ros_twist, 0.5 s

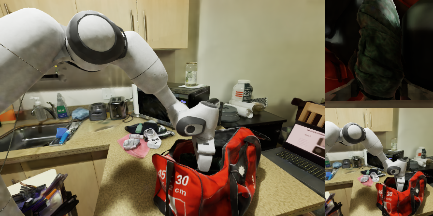R 634 -141 64, -3 10 -100, -72 -70 -5, 63. Camera 162 -434 515, 63 71 -33, 74 -67 -3

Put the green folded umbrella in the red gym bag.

twist: {linear: {x: 0.000, y: 0.000, z: 0.000}, angular: {x: 0.01, y: 0.00, z: 0.00}}
gripper: {position: 0.059}
